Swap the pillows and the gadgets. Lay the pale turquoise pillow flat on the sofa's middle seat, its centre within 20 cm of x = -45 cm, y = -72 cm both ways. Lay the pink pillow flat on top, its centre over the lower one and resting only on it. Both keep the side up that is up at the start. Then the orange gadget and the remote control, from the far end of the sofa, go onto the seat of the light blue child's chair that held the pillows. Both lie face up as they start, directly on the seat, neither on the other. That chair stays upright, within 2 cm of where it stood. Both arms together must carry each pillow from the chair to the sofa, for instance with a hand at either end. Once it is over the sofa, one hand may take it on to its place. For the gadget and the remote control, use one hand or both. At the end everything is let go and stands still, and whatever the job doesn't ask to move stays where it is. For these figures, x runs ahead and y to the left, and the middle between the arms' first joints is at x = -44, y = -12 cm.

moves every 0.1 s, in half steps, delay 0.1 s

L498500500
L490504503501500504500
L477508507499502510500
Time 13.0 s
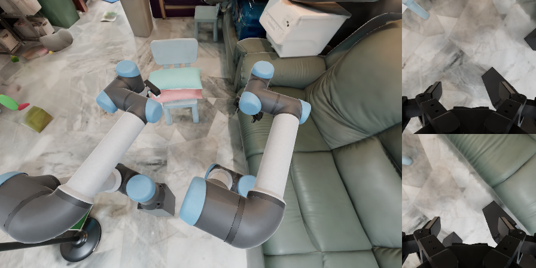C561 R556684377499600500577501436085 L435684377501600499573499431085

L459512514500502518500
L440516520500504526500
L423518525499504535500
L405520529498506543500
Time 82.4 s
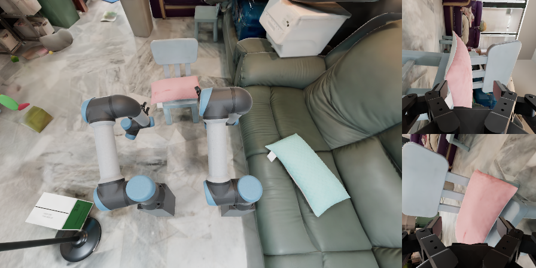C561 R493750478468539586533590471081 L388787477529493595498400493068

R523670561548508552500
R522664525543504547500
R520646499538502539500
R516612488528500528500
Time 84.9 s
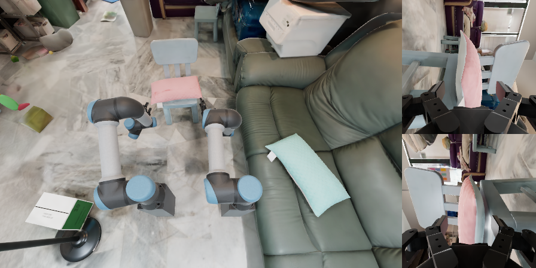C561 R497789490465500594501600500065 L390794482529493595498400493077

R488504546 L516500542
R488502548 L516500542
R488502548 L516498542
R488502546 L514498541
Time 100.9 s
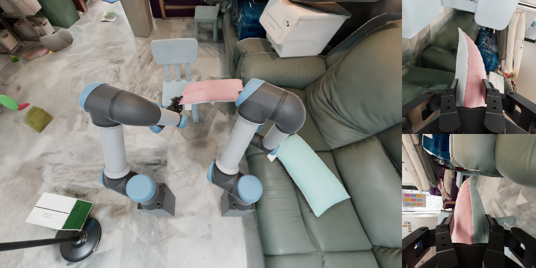C561 R563717441488531594514595471045 L468737450550512586483404524034

R539494474 L541492476
R539494472 L541492476498502500490
R537494475 L539492478
R537496473 L539492478498502500490
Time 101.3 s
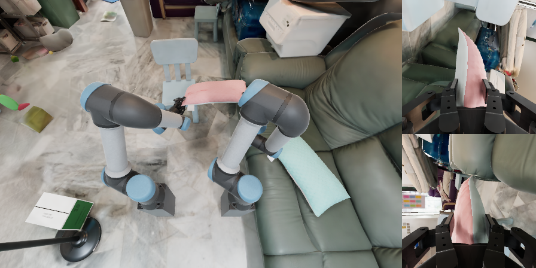C561 R567716438489532594514594470045 L473736447551513585483404524034

R537496473496502501490 L539492478
R537496473 L539492478496502501490
R539496472 L541492476
R539496472 L541492476
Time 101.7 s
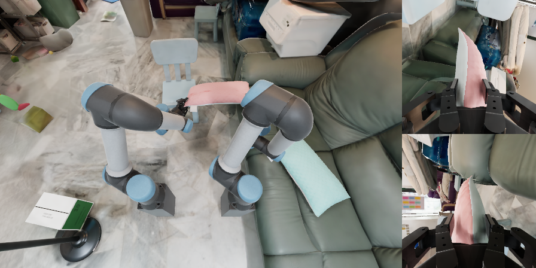C561 R572715434490533594514594469045 L478735444551514585484405525034

R539496472 L541492476
R539494472498502502490 L541492478498502498490
R535496475 L537492479
R535496475 L538492481
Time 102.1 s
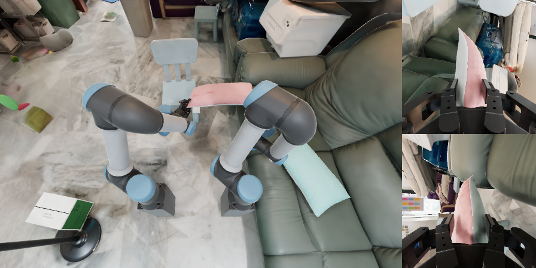C561 R577714431491533594513594468045 L483734441552515584484405527034

R535496473496502503490 L537494479
R537496473 L539494478498502500490
R536496471 L539494478
R538498470 L541492478
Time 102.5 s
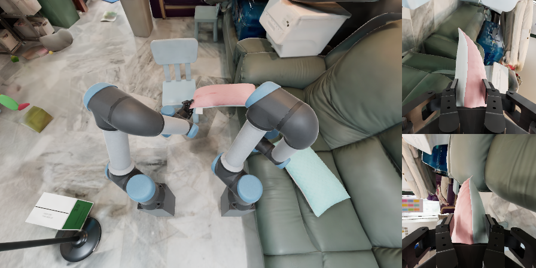C561 R581713428491534594513594467045 L487733439552515584484405527034

R538498470498502502490 L541492478498504500490
R538498470 L541492478
R535498473 L538494481
R535498473498502502490 L538494481
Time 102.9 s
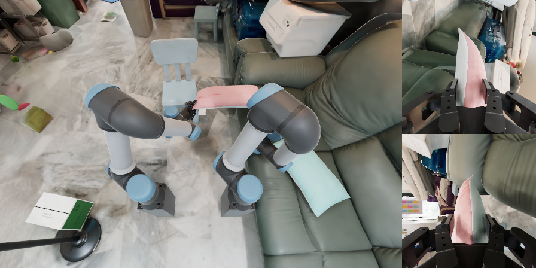C561 R586712424492535593512593466045 L492732436553516583484405528034

R535498473 L538494481498504500490
R536498471498502502490 L540494480
R536498471 L539494478
R536498469498502502490 L541494478
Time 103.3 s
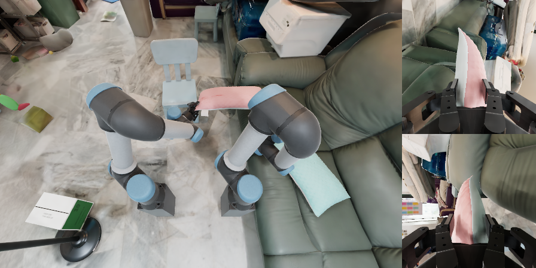C561 R591711421493535593512593466045 L497732433554517582485406529034

R536496469498502502490 L541494478498504500490
R536496469498504502490 L541494478
R534498471 L538494481
R534498471 L538494481
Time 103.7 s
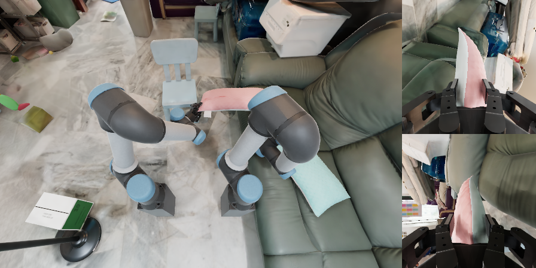C561 R595710417494536593511593465045 L502731431555517582485406530034

R534498471498502502490 L538494481500504500490
R536500469 L540494480
R536500469498504502490 L540494480
R536500469 L540494480500504502490
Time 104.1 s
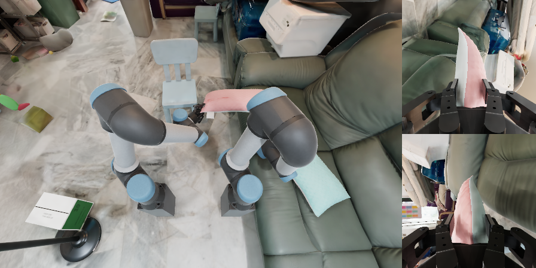C561 R600710413495536593511593465045 L506730428556517581486406530034

R536500467 L540494480
R536500467498504502490 L540494482500504502490
R536500467 L540494482
R536500467498504502490 L540494484500504500490
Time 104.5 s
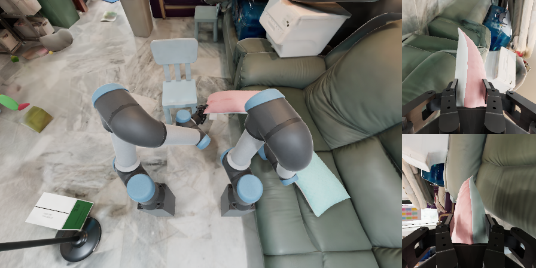C561 R604709409497536593510593464045 L511730426557518580487406531034

R536500467 L540494484500506500490
R536500467500506502490 L540492484
R536500467 L540492484
R536500467500506502490 L542492484500504500490
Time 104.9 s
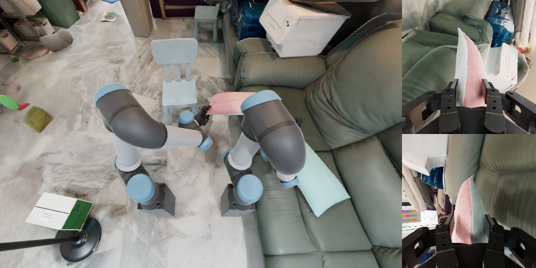C561 R608709405498537593509593463045 L515729423559518579488406531034

R536500467 L542492484500504500490
R536500467500504502490 L542492486500506500490
R534500467500504502490 L541492486
R534500467500504502490 L539492487
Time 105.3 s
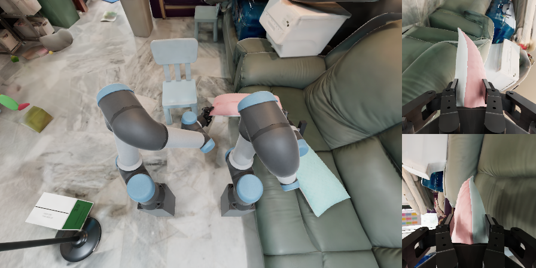C561 R613709401500537593508593463045 L520729421560519578489406531034

R534500465500506502490 L539492487500506500490
R534500465501506504490 L541492486
R533500463501506504490 L541492486500506500490
R533502463501506504490 L541492486
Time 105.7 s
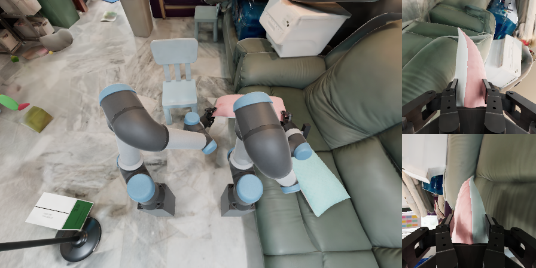C561 R617709397502537593507593463045 L524728419562519576490406532034

R533502463501506504490 L541494486502506500490
R533502463500506502490 L541494486502506500490
R532500465500506502490 L541494488502506500490
R532500465500506502490 L541494488502506500490
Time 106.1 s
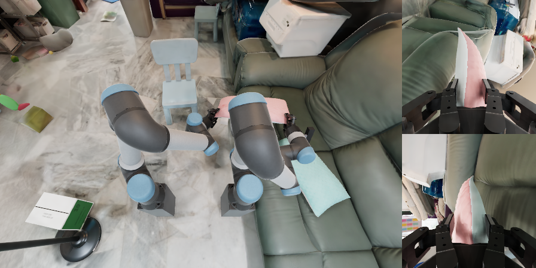C561 R620708393504537593506593463045 L528727416564519575491406532034

R534502465502506502490 L541494488502506500490
R533502463502506502490 L543494488502506500490
R533502461502506502490 L543494488502506500490
R533502461502506502490 L543496488502508500490
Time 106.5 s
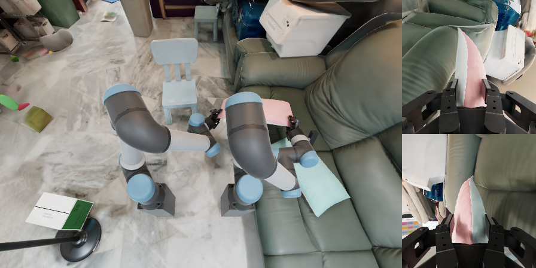C561 R624708389506536593504593464045 L533727414565519573492405532034

R533502461500506502490 L543496488502508500490
R533502461500508502490 L545496488502508502490
R531502461500508502490 L543496488502506502490
R531502461502508502490 L543496488502506502490
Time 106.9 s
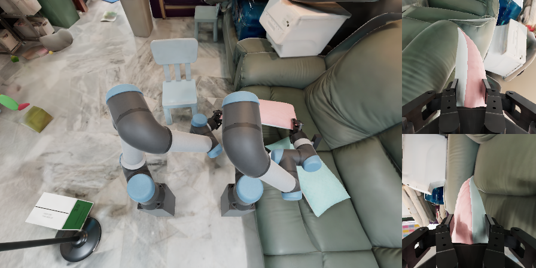C561 R628708384509535593503593464045 L537726413568518571493405531034

R531502459502508502490 L543496488502508500490
R529502460502508502490 L543496488502508500490
R528500458502508502490 L543496488502508500490
R528500458502508502490 L542496486502508500490
